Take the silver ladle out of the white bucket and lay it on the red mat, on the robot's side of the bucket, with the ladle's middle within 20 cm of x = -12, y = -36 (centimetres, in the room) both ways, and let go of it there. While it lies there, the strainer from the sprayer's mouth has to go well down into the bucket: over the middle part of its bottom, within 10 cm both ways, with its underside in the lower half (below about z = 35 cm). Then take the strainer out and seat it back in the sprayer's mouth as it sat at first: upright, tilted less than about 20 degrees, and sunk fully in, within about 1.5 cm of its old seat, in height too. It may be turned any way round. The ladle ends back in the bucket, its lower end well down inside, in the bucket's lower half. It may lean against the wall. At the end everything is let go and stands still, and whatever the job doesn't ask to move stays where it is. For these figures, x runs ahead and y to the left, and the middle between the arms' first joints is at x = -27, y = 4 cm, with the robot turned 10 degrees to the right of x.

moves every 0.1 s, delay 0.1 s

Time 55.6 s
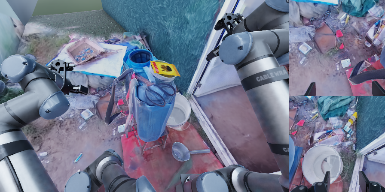C550 R589587391491586551585480549048 L416622359503588548600498498087

R523504490503499498500
R512502494
R505501497
R502501499
hold
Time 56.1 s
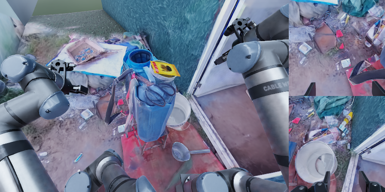C550 R594588388492584553584477549048 L416622359503588548600498498087

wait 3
R500503502500499499500
R502512509499498498500
R504526520498496497500
R508545532496494495500
R513567544494491493500
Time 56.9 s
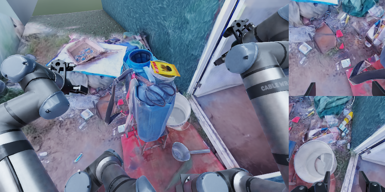C550 R595590390492585553583476551048 L416622359503588548600498498087

R519589553492488491500
R526611558491485490500
R522591545493488492500
R528607544492486492500
R535624541490484492500
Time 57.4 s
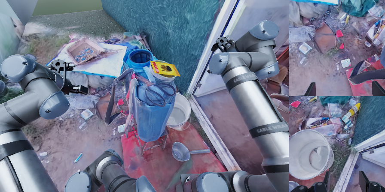C550 R602618405494589544573474563048 L416622359503588548600498498087

R530602531492487493500
R538624527490484493500
R545643519489481493500
R537618512491484495500
R544638503490482495500
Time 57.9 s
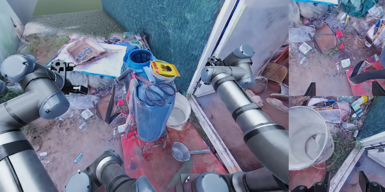C550 R613655414494594534559476577048 L416622359503588548600498498087

R533603498493487497500
R540625488491484497500
R530595488493487498500
R537620475491484498500
R542640459490480499500
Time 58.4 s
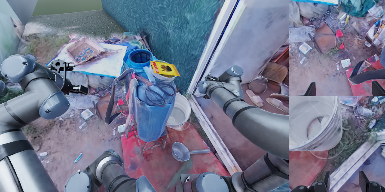C550 R624689412492597525545481587048 L416622359503588548600498498087

R534616463492484500500
R536631446491481501500
R525595457494486501500
R526609441493483502500
R525618425493481504500
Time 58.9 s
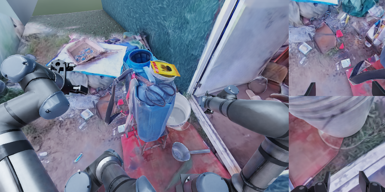C550 R633722400489598516530489595048 L416622359503588548600498498087

R519595436494485503500
R517601422494483505500
R512600412494483506500
R508578428496486505500
R504578419496485506500
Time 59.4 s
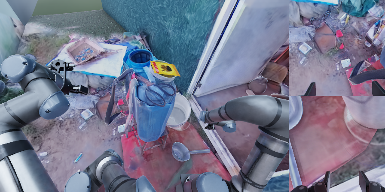C550 R639753379482598507514495599048 L416622359503588548600498498087

R500573415496485506500
R496570411496485507500
R493564412497485507500
R490554420498487507500
R490542433498489506500
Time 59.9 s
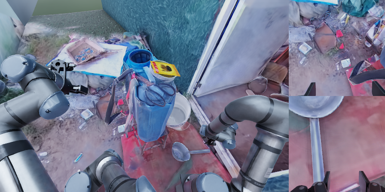C550 R637776351475597500497500600048 L416622359503588548600498498087

R491529451499492504500
R494518468499495503500
R496510482500497501500
R498505490
R499503495
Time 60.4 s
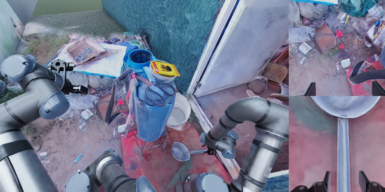C550 R635783339471596497490500599048 L416622359503588548600498498087

R500502497
R500502499
hold
hold
hold
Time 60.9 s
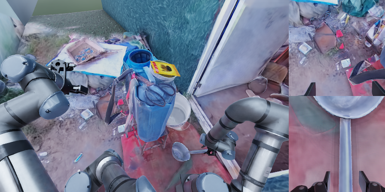C550 R635784339471596497490500599048 L416622359503588548600498498087

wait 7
R498505500500501500506
R497511500500501500506
R495516501500501500506
R494520501500501500506
R495518501
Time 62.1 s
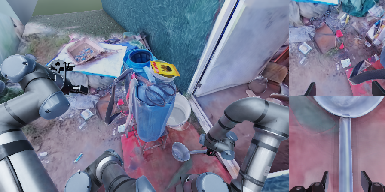C550 R634786339472596497490500600054 L416622359503588548600498498087

R495518501
R495518501
R495518501
R495517501
R495516501
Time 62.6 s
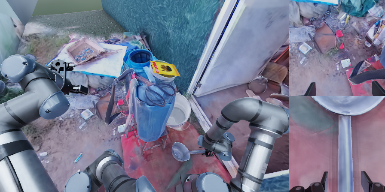C550 R633791339472596497491500600054 L416622359503588548600498498087

R496515501
R496512501
R497510501
R497509501
R498507500
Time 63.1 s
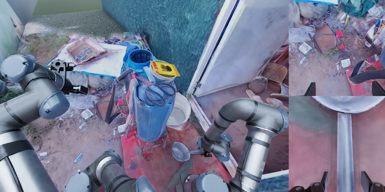C550 R632796340472596497491500600054 L416622359503588548600498498087

R498506500
R499505500500501501460
R499503500500501501460
R499502500500501501460
hold
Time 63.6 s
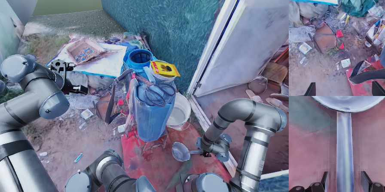C550 R631797340471596497491500600040 L416622359503588548600498498087

R499501500500500500460
R500501499500500500473
R500500499500500500473
R500500499500500500473
hold
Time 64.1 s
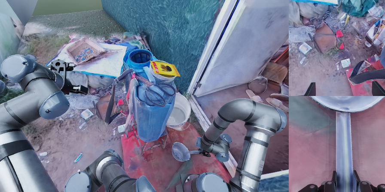C550 R631797340471596498492500600027 L416622359503588548600498498087

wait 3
R500494499
R500488499
R500482499
R500481501
R500485501
R500490501
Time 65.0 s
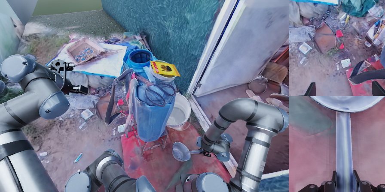C550 R631794339471596497492500600027 L416622359503588548600498498087

R500494501
R500497501
R500498501
hold
hold
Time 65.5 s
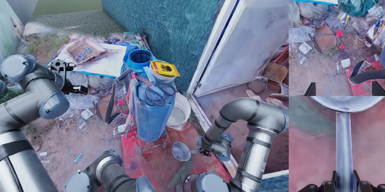C550 R631792340471596498492500600027 L416622359503588548600498498087

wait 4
R501496501
R502484506500501501490
R503466511501503502490
R504445517502505503490
R504423520503507504490
R504403519503508504490
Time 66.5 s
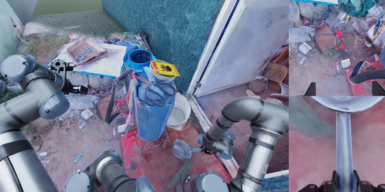C550 R632785342470595499493499600027 L416622359503588548600498498087

R502388515503509505490
R498377508504510506490
R494373499504511506490
R489373490504511507490
R485380482504511506490
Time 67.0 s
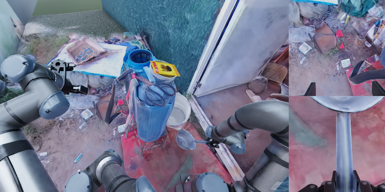C550 R632748346465593506504495600027 L416622359503588548600498498087

R483391476504510506490
R482406473503509506490
R483424474503507505490
R486445479502505504490
R490465485501504502490
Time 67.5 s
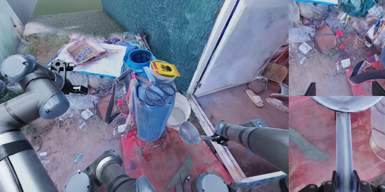C550 R627719340461591513513491599027 L416622359503588548600498498087

R494480491
R497490495
R498496498
R499498499
hold
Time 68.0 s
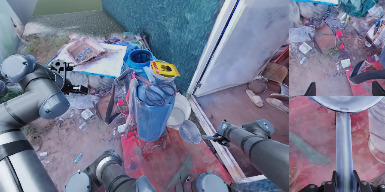C550 R626714338461591514516491598027 L416622359503588548600498498087

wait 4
R499500501
R498500502498501501490
R495500505496503502490
R492499509493506503490
R488498514491508504490
R484497517488511504490
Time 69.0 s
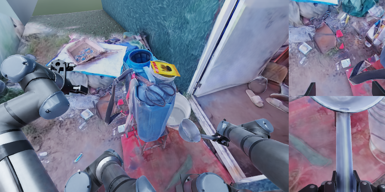C550 R624714339459590512519495598027 L416622359503588548600498498087

R480496521485513504490
R475495523482516504490
R471494526479518504490
R467493527476520504490
R464492528474521503490
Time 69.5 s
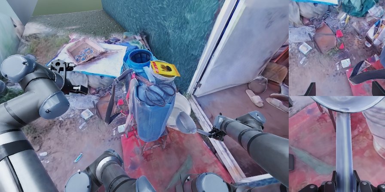C550 R618712346455589503534514593027 L416622359503588548600498498087

R460492529472522501490
R457491528471523500490
R454491528470524498490
R451490527469524496490
R449489525468524494490
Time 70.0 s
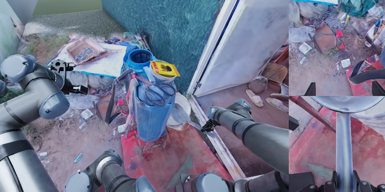C550 R605710354453587488554540574027 L416622359503588548600498498087

R447489523468524492490
R446488521468524490490
R445488519468523488490
R446488517469522486490
R446488514471521485490
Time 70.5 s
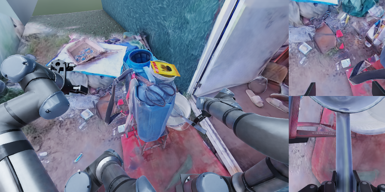C550 R590706362454584470573555542027 L416622359503588548600498498087

R448488512472520484490
R450489509474519483490
R453489507476517483490
R456490505479516484490
R460491504481514485490
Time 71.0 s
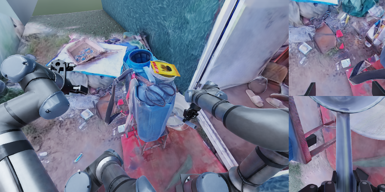C550 R575703365460580455586549510027 L416622359503588548600498498087

R465492503484512486490
R470493502487510488490
R476494501490508490490
R483496501493505492490
R489498500495503495490
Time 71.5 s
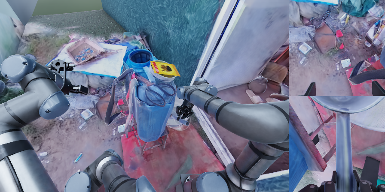C550 R566701366463577448592540494027 L416622359503588548600498498087

R494499500497502497490
R497500500
hold
hold
hold
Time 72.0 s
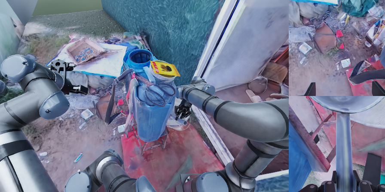C550 R564700366465577446593536491027 L416622359503588548600498498087

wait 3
R500508507500501498490
R498530523498504492490
R495560544497509484490
R492593561495514476490
R490617569495517471490
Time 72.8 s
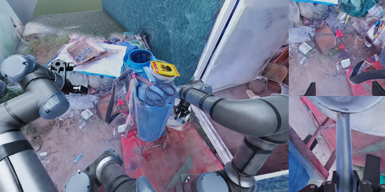C550 R564709373469578446595528486027 L416622359503588548600498498087

R492598555496514476490
R493598549497514477490
R495579536499511482490
R496557524499508488490
R498536515500505492490
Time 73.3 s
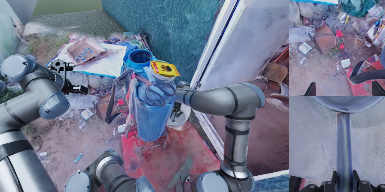C550 R562738388480582446596504471027 L416622359503588548600498498087

R499520508500503496490
R500510504
R500504502
R500502501
hold
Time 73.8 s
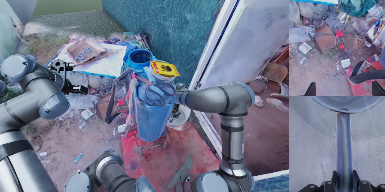C550 R562743390482582446595501469027 L416622359503588548600498498087

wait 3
R501503499501500500490
R502507499502500499490
R502507499
R502508499503500499490
R502508499
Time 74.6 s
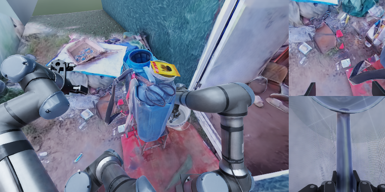C550 R562744390482583448595501468027 L416622359503588548600498498087

R502507499
R501506499
R501504499501500500529
R501503499501500500529
R501502499501500500529
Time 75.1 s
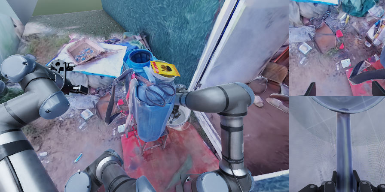C550 R562746390482584449595501468027 L416622359503588548600498498087

R501501499501500500529
R500500499500500500522
R500499500500500500507
hold
hold
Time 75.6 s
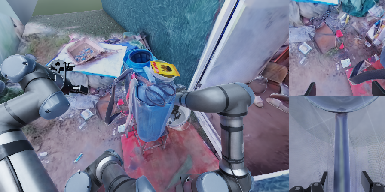C550 R562747390482585450595501469056 L416622359503588548600498498087

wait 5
R500495502
R501490504
R501485506
R502481508
R502483508
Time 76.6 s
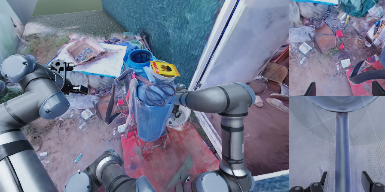C550 R562744391482585450595501468056 L416622359503588548600498498087

R502487506
R502492504
R501496502
R501498501
hold
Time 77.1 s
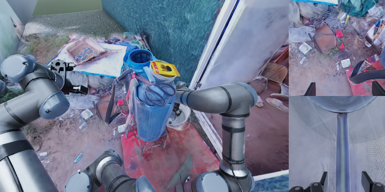C550 R563740393482585450595501468056 L416622359503588548600498498087

hold
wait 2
R495478500500502503500
R484426499501505510500
R475375495502508517500
R477385495502508516500
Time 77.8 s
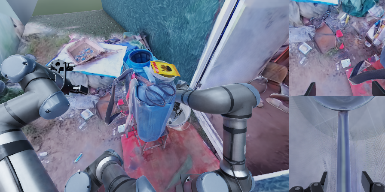C550 R561731393478584451594505466056 L416622359503588548600498498087

R479388492502507515500
R486424493501505510500
R491451495501503507500
R495473497501502504500
R497486498
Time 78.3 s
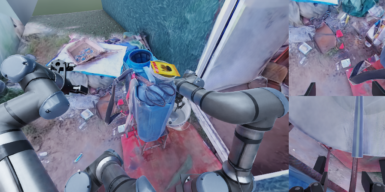C550 R556704392465582454591517461056 L416622359503588548600498498087

R498494499
R499497499
hold
hold
hold
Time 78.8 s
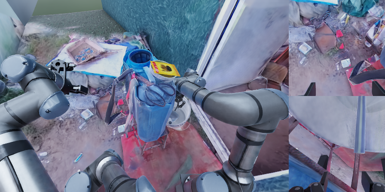C550 R556702391463581455590519461056 L416622359503588548600498498087

hold
hold
hold
hold
hold
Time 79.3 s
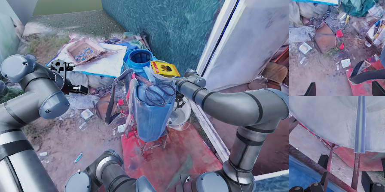C550 R556702391463581455590519461056 L416622359503588548600498498087

hold
hold
hold
hold
hold
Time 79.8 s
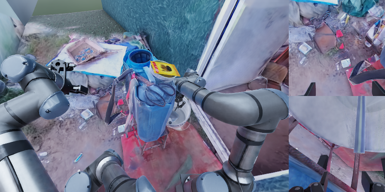C550 R556703391464581455590518461056 L416622359503588548600498498087

done
